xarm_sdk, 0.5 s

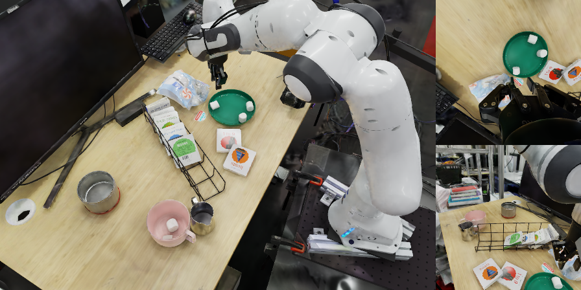R 565 -291 136, 1 0 -100, -68 74 -1, 40. Camera 234 560 1030, 21 -54 -82, -93 -36 1
arm.set_servo_cartesian([564.9, -291.0, 136.5, -179.5, 0.3, -137.5])
arm.set_gripper_position(388)

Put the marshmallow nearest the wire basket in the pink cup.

arm.set_servo_cartesian([566.2, -293.9, 72.8, -178.8, 0.2, -137.5])
